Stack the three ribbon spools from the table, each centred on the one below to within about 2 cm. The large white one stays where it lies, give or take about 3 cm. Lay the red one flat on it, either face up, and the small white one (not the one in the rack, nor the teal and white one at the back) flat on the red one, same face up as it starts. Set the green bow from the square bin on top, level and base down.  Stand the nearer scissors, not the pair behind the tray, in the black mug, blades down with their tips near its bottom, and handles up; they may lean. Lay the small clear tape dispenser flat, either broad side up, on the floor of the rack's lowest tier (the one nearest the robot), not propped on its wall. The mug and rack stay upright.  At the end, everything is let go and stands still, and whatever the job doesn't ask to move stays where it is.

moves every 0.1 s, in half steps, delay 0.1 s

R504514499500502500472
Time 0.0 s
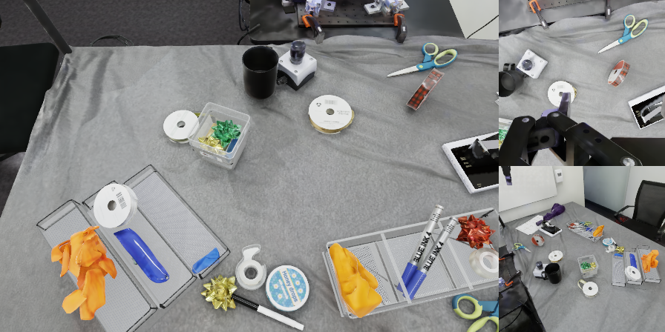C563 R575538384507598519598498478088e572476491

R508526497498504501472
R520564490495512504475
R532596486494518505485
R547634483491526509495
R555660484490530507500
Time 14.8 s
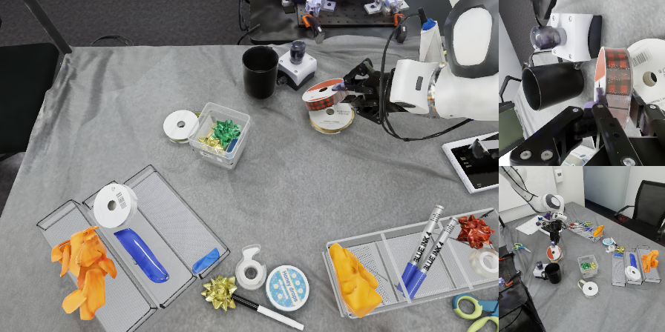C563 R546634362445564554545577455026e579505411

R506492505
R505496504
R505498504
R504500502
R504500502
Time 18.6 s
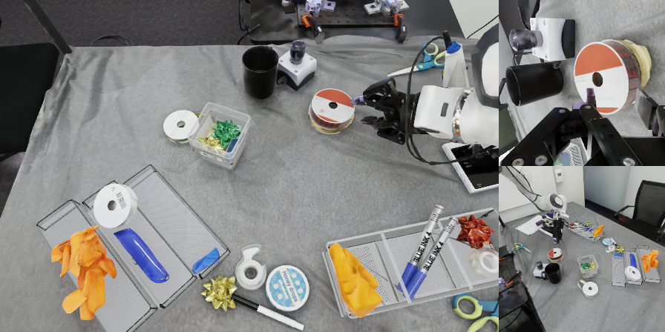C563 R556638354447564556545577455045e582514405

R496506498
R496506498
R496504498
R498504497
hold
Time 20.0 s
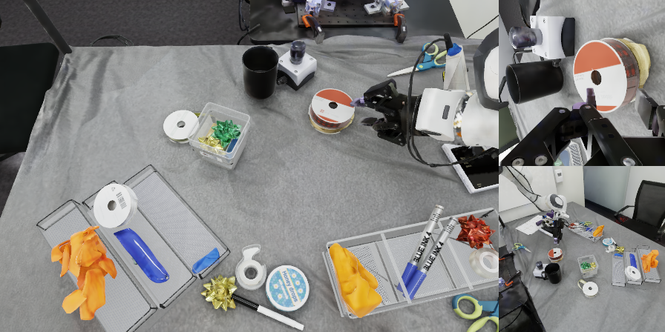C563 R556638353446563555545578455045e583515405

R466432440477502502540
R443442418467502502540
R413470388452502502540
R391496367441502501531
R378512356436506500522
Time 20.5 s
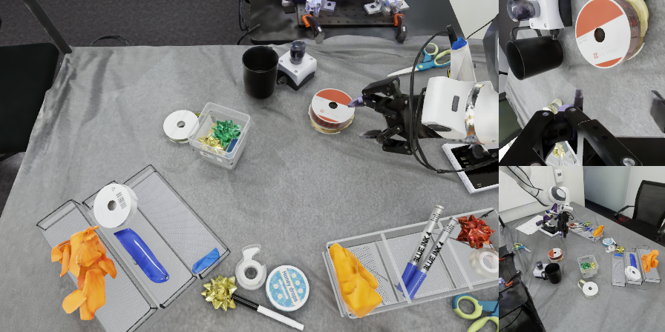C563 R549629339446571545544569443071e581511406

R375518351434508498513
R378522349436510497500
R382528344435510495500
R386540343436510494500
R389552344437512491500
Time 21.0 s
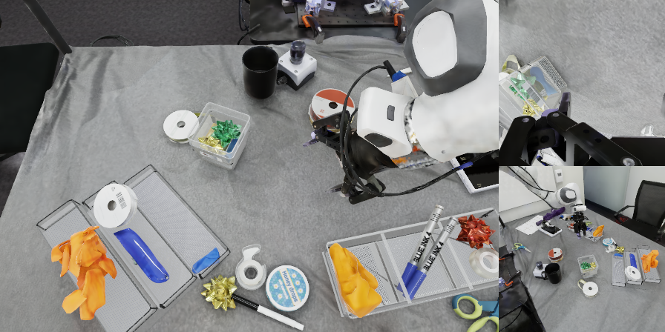C563 R526631312451586516542540419088e571514404

R393568346440512489500
R395580346441514486500
R409584361447512484500
R421582372451512484500
R445566397462510485500
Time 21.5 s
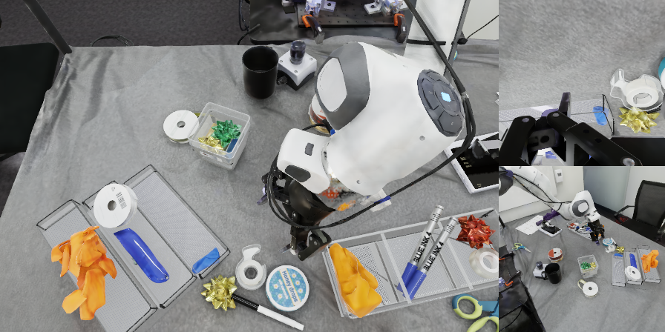C563 R506641288457590489539508408088e559529398

R464548417471508487500
R482528441479504491500
R494514458485502493500
R499506471488502494500
R500502480491502494500
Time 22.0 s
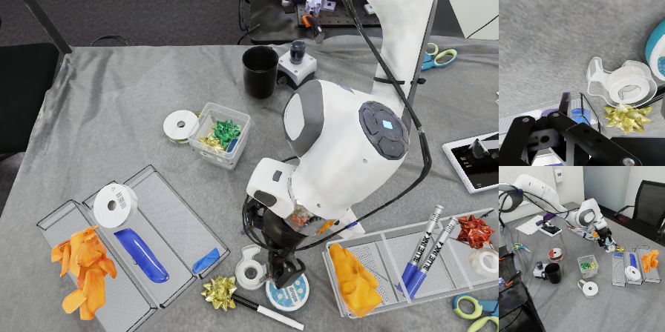C563 R499649278460589480536496407088e553544396

R499502486493502493500
R500504490494502495500
R498504494494502495500
R499504496
R500504497
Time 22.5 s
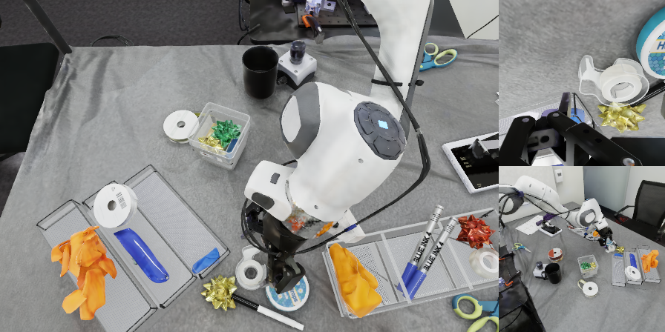C563 R499649276461590478535492407088e552545396

hold
hold
hold
hold
hold
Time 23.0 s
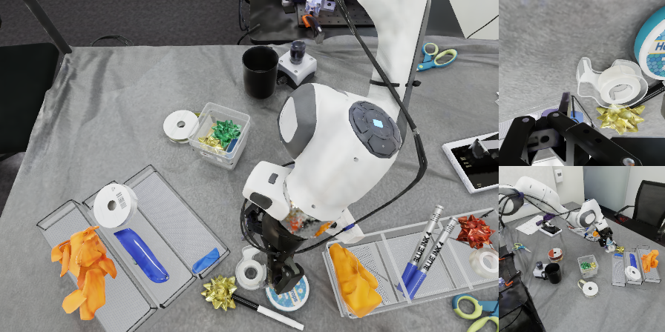C563 R499649276462590477535491407088e552546396

hold
R497504500
R495508496
R494510495
R491514494501502502500
R488516497
R487514499
R486516501
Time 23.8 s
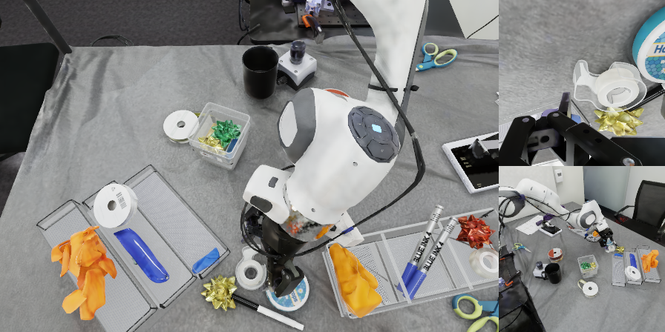C563 R499651275462589476535490407088e551548396

R484516499503504500500
R487514499
R487516499503506500500
R488518501504506502500
R490514503506506501500
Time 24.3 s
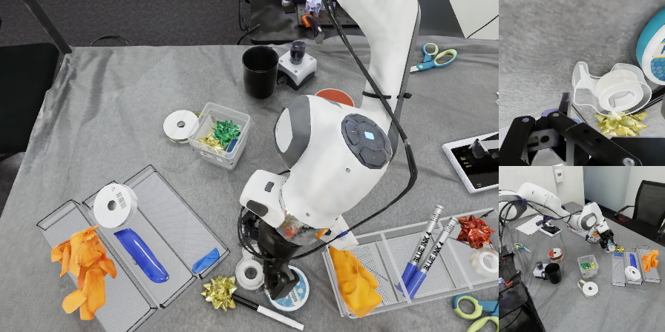C563 R498653274462589476534489407088e551552396

R490514503506504501500
R487514502504504499500
R490512503504504499500
R491512504504504499500
R494508505
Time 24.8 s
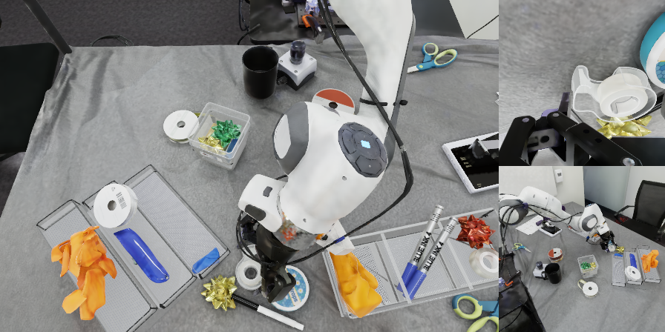C563 R497656273461589476533489406088e550556396

R497504507
R497500507504504499460
R497498510504504499460
R497498510504504499460
R499500508504502499460
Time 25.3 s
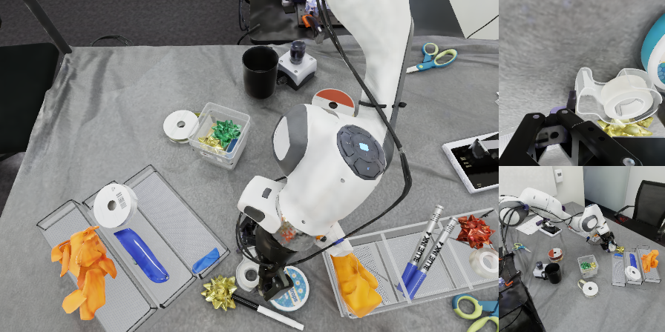C563 R496656273461589477532489406077e550558396

R499500508504502499460
R499500508504502499460
R497500507
R499500506
hold
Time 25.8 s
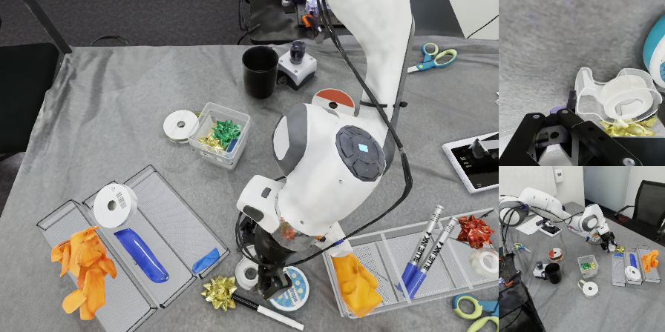C563 R496656274461590478531490405077e550558396

hold
hold
R504492502
R507484503
R512466506
R517448510
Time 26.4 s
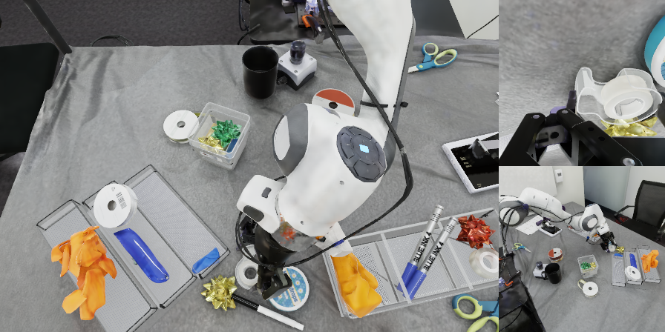C563 R496656274461590479531491405077e550557396

R502426523504490499490
R486408535506482498490
R445406557508466494490
R413412574510450490490
R389432588511438487490
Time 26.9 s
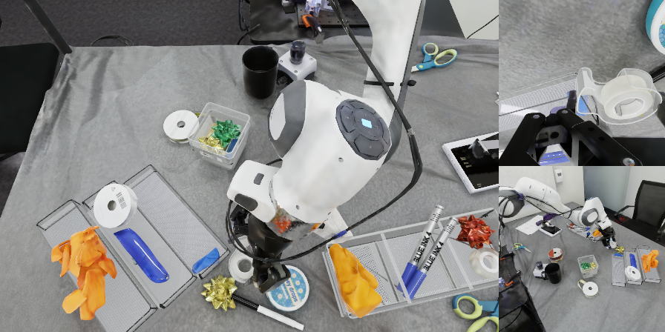C563 R492644276462590479540495408077e548546397

R378446594508430487490
R389478588503428488490
R403502578502428489490
R436528554499440491490
R459542532495452494490
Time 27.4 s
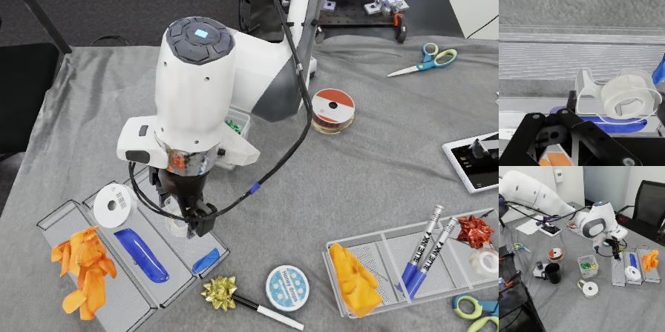C563 R464639294477594475572499430077e529535408

R491532504492470496490
R511518485490482497490
R518502474490490500490
R518490470488492501490
R510486473488494501490
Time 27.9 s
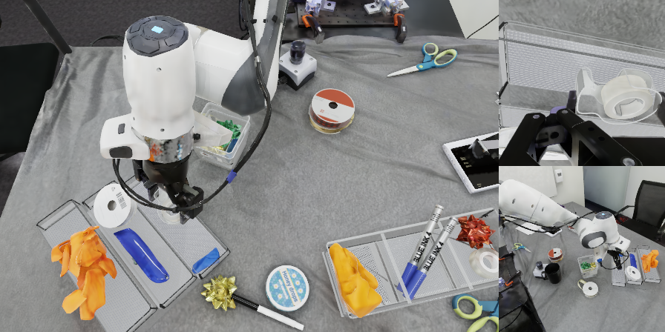C563 R460646300484595474581497442077e522538412

R507486475490496503490
R504492485493498500490
R503496493
hold
hold
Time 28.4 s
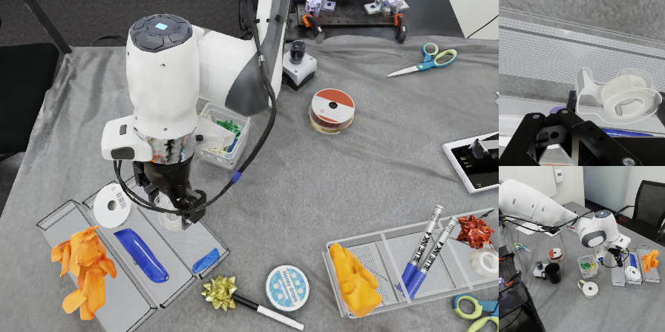C563 R461644296484594469582495443077e522538412

hold
hold
hold
hold
hold
hold
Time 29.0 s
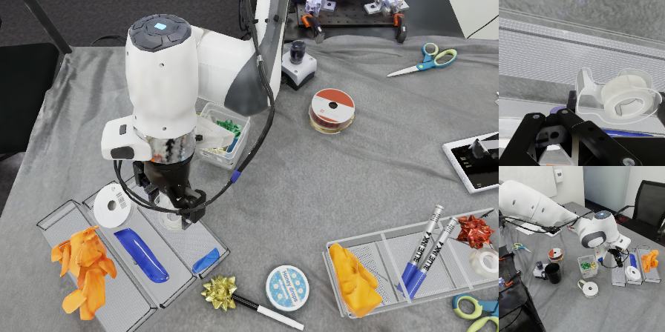C563 R461644296485594469582495443077e521538413

hold
R498502497
R494504492
R493506490
R492510489
R491516487
R492516489
R492518489
R493520488
R493518488
R493520488
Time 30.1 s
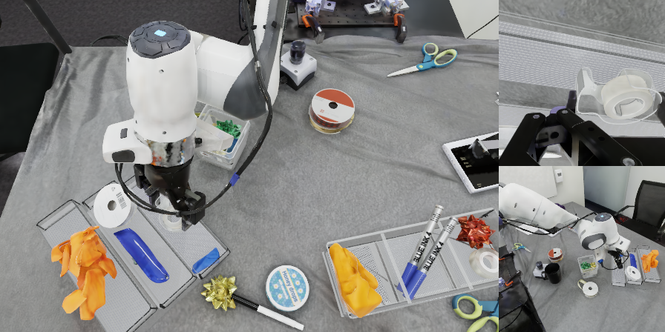C563 R460647297485594469582494443077e521540412

R495520486
R494518485
R494518485
R494520485
R495518486
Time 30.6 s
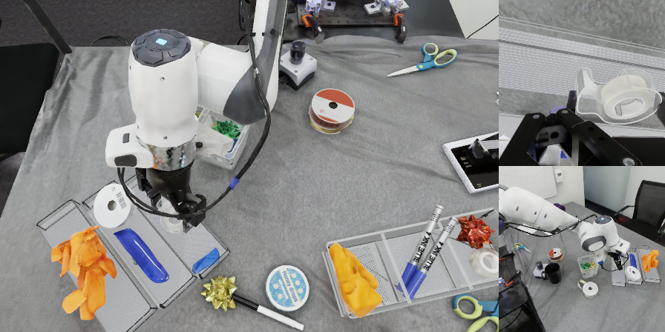C563 R460650297486594469582494443077e521543412

R493518488
R492520486
R492516486
R492518486
R494520485
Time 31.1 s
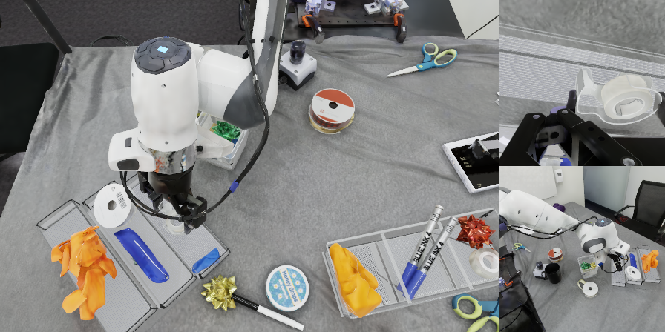C563 R460653297486594470582494443077e521545412

R495514489
R496508491
R497506492
R495506494
R495506494
R495506494
R496506495
R496506495
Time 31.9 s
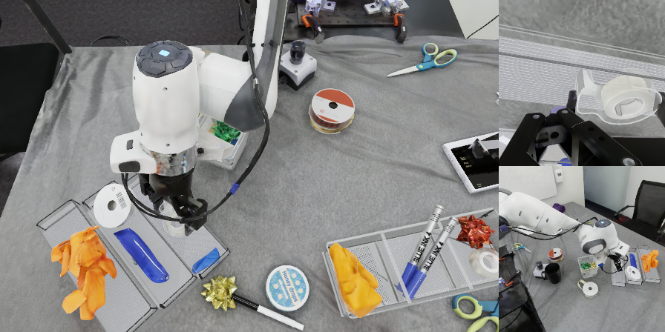C563 R460654296486594469582494444077e521546411

R498506497
R497506500
R498506501
R500506503
R501506504
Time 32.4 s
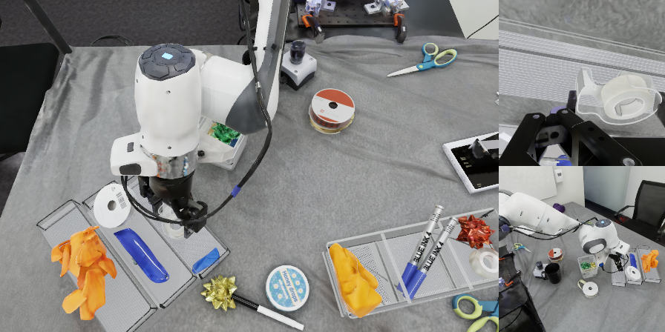C563 R460654295484594469583495444077e521548411

R501506504
R501506504
R501506504502500499514
R501506504502500499511
R502504506502500499511
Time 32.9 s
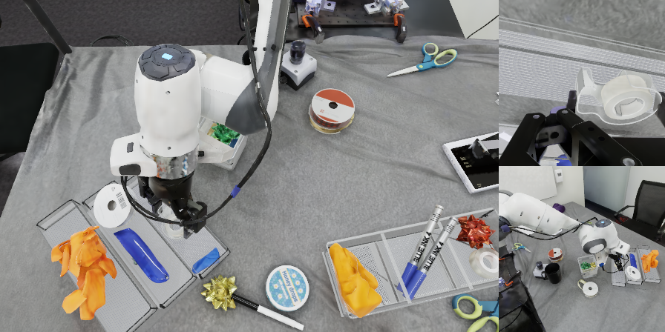C563 R460654295484594469583495444080e521548410

R501502504502500499505
R499490498
R499484496
R499486496
R503490500
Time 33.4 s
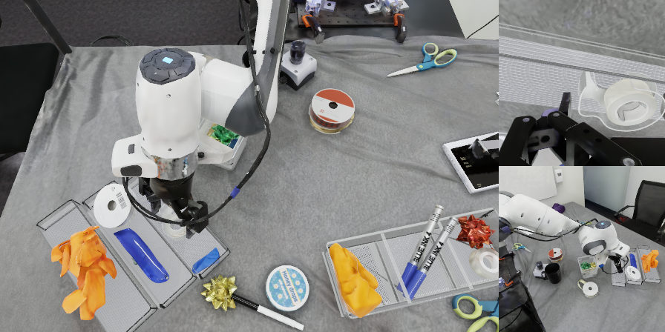C563 R460655295484594469583495444088e521549410

R504494502
R505496504
R505496504
R504486505
R504478505
R505458504
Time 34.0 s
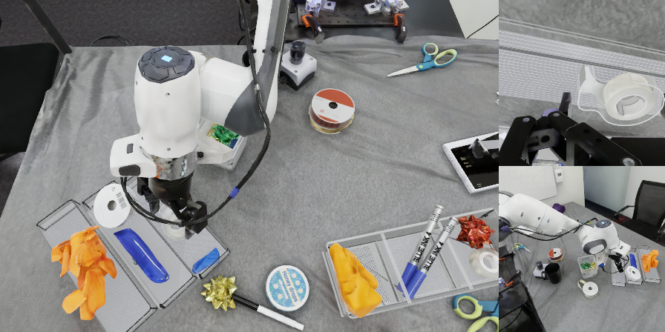C563 R459654295484594469583496444088e522548410

R506442505
R508424511
R512412516502502496500
R506404555506516488500
R498398593509528481500
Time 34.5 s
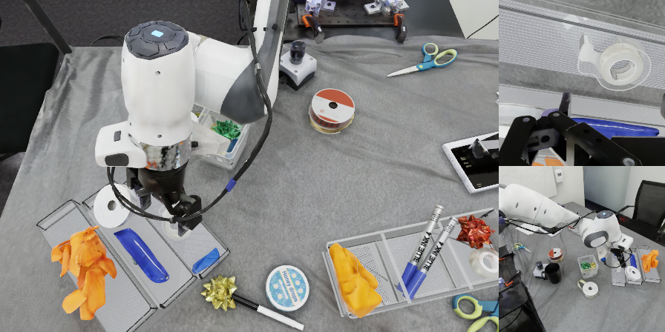C563 R458642294483593469583496444088e522541412

R487444643514546475500
R482488679519558471500
R481536699523566471500
R483562705523570471500
R487572703524572475500
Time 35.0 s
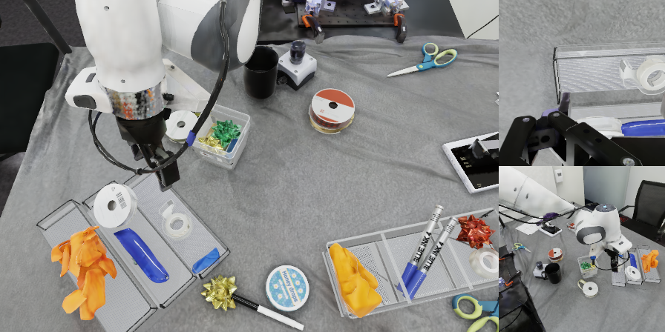C563 R453635317489598482562492422088e520525419

R486568698525572477500
R489568676523568481500
R491566655521562485500
R500546602513542491500
R507524557506526495500
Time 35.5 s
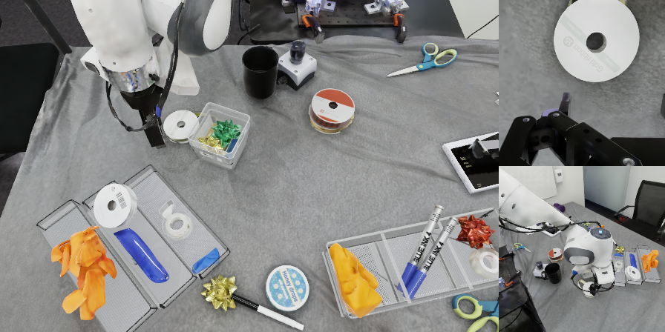C563 R448649350498600500527500404088e518521424

R511508522502514499500
R510498507499510498500
R508496504499508498500
R508496504499506498500
R508498504
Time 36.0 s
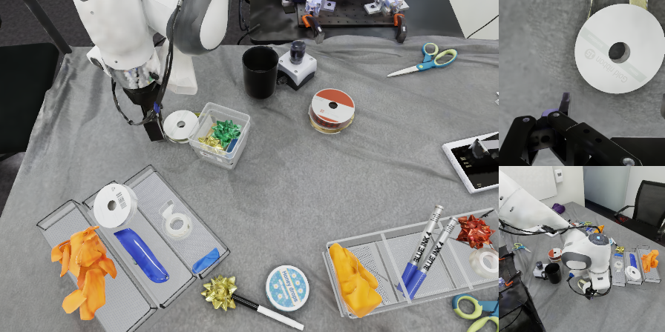C563 R448652354500600502520502402088e517521425

R506500505
R504500502
hold
hold
hold
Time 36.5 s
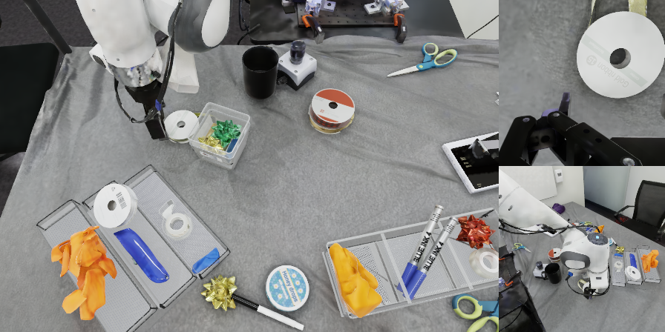C563 R449651355500600502519502402088e518520425

R498502497
R498502497
R498502497
R498502497
R498502497
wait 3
R498516497
R497530492
R505544496
R513552501
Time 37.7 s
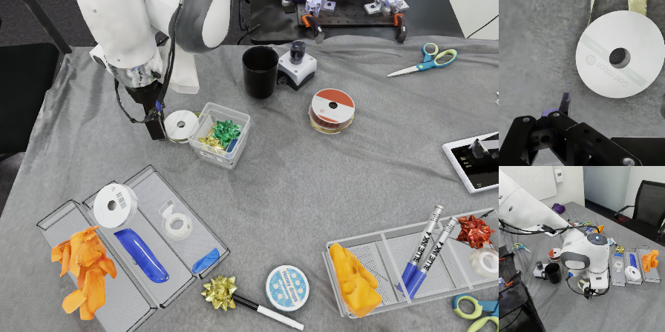C563 R449652354500600501519501402088e517520425

R522540504
R531524505
R530510503
R528502502
R522496504
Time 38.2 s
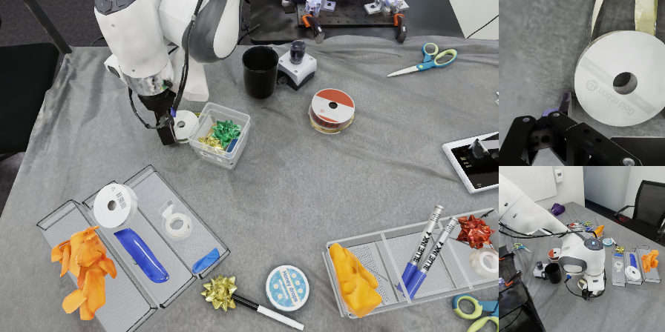C563 R453659355501600501519500402088e517522424

R516494505
R508494504
R502494503
R498496501501502502460
R498498501501502502460
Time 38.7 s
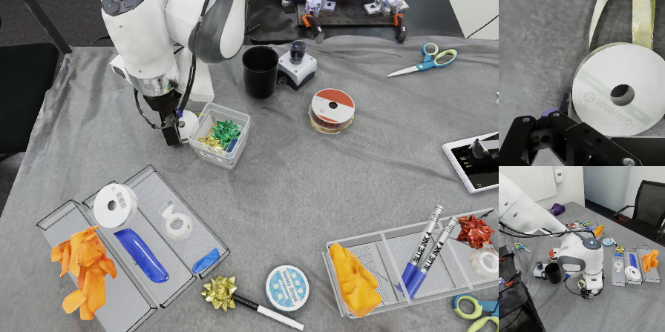C563 R455659355501600500519500402086e518521424

R498498501501502502460
R498498501501502502460
R498498501501502502460
R498498501503500500460
hold
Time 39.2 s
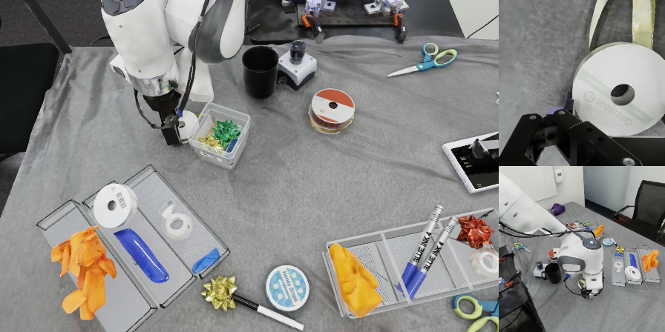C563 R455659355500600500518500402081e518521424

hold
hold
hold
hold
hold
hold
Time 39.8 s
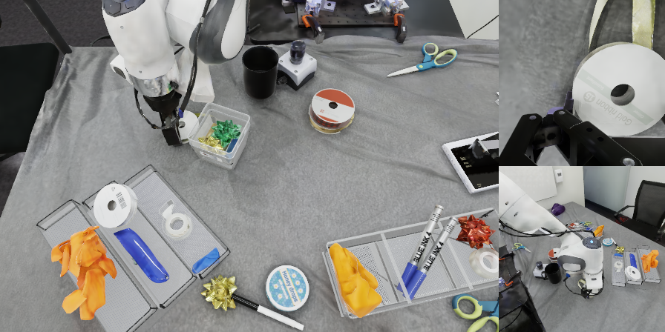C563 R455659355500600501519501402081e518521423

hold
hold
hold
hold
hold
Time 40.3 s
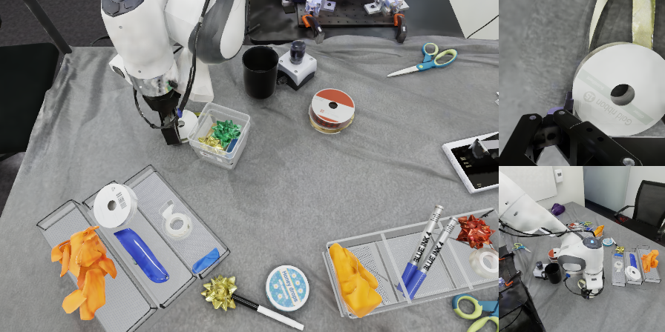C563 R455659355500600502519502402081e518521423

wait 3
R500496507
R501490514
R501472529
R502456543
R509416546
R516380543
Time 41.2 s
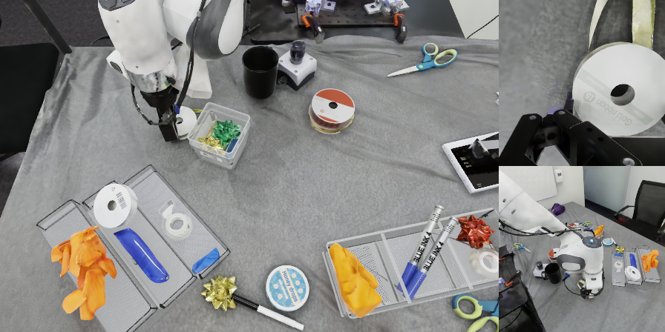C563 R454656357500600502518502402081e519518425

R526348533499500498490
R539326526
R578344522499500498490
R615372523499502498490
R659420521499504498490
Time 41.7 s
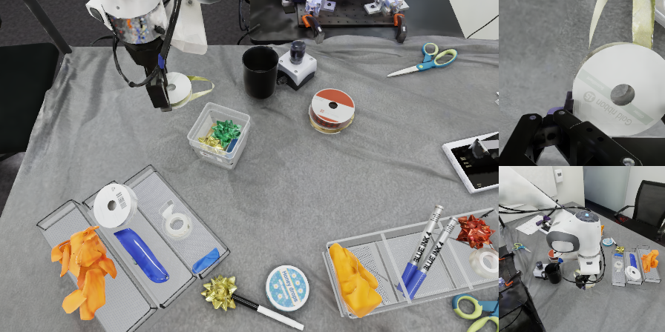C563 R456630359499600502516502401081e528502432

R685458524500508500490
R699484526500510500490
R698496524497512502490
R690504523495512504490
R682508523494512505490
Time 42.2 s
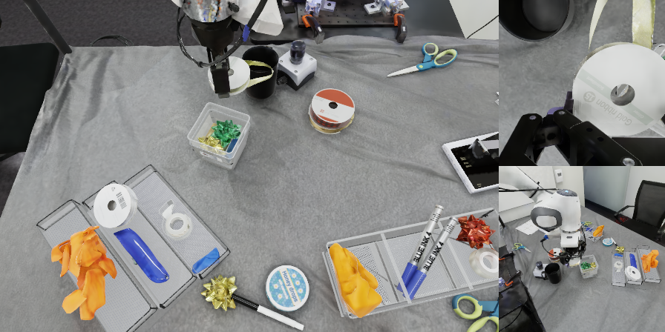C563 R489622360501600504511504401081e543489437

R674520522494512505490
R669534521494512505490
R659556518494510505490
R651574517494510505490
R631584514494508505490
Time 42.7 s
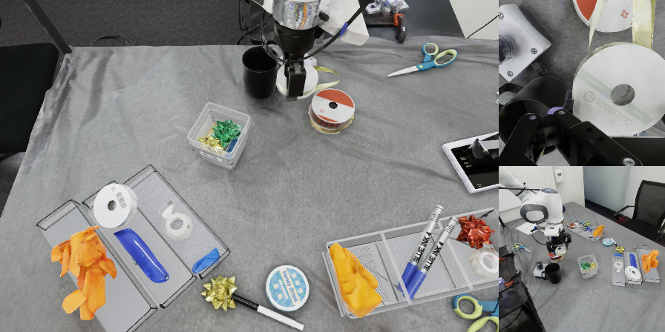C563 R522629362502600504503504400081e554484439

R611588510494506505490
R572578504495504504490
R542568499494502502490
R514552495494500502490
R498538494492498503490
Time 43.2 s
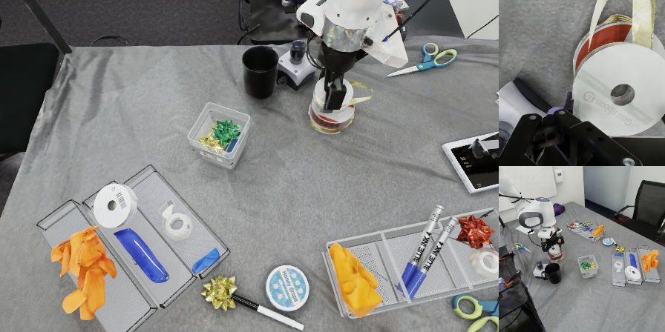C563 R541642364501600504499504400081e557487433

R494524492494498505490
R494514492494498505490
R497508490495498504490
R497506490495496504490
R497506490495496504490
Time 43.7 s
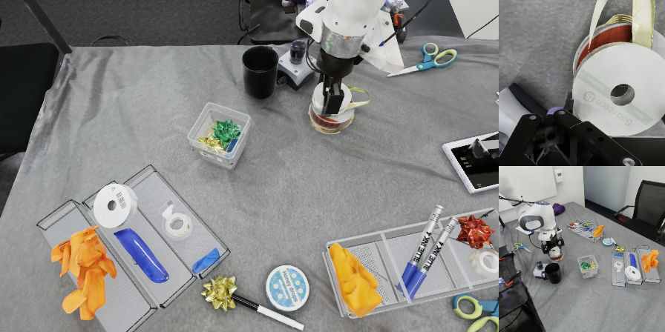C563 R541645365501600504498504400081e556488431

R497506490495496504490
R499508491494498502490
R499506496
R500506500
R500502503
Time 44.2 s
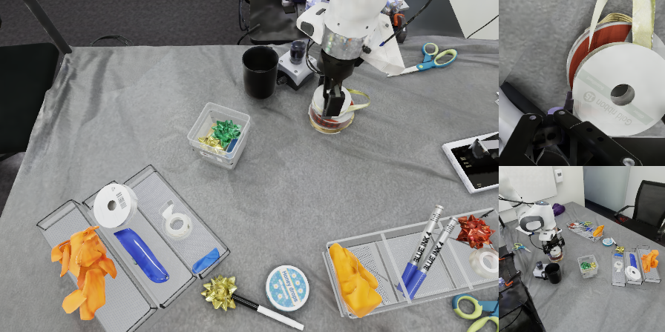C563 R541646363500600502499502400081e556489430

hold
R500498503
R500498503
R500498503
R500498503
R500496503
R500496503
R498496501
R498496501
R498496501
R501496502
R501496502
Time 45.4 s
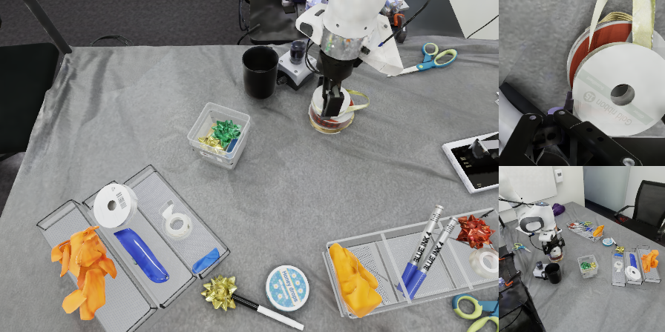C563 R540646363500600501499501400081e556489430

R501496502
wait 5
R502504499
R502508499
R503510498
R503514498
R502514496500500500514
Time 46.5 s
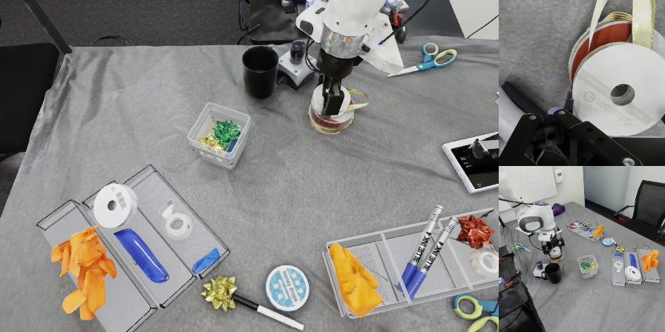C563 R541646364500600501499501400081e556489430

R502512496500500500508
R501512494500500500508
R501512494
R501512494
R501512494
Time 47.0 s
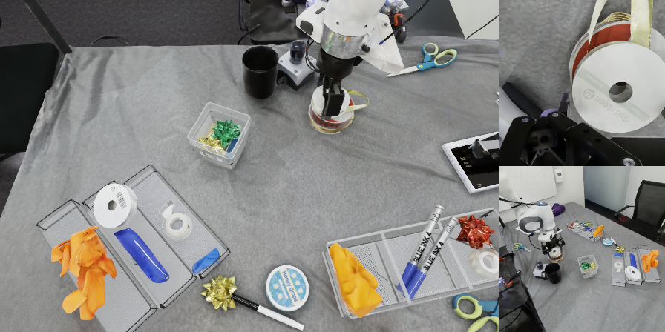C563 R541646364500600501499501400089e556489430

R501510494
R501506494
R500502493
R500500493
R499500496
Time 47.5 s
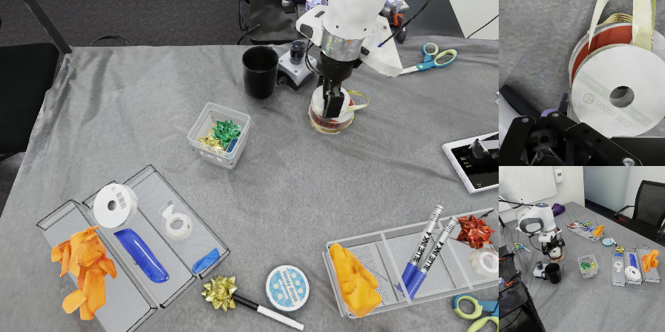C563 R541647364500600501499501400089e555490429

R492498499
R486496501
R475480503
R468464504
R457442502503496500500
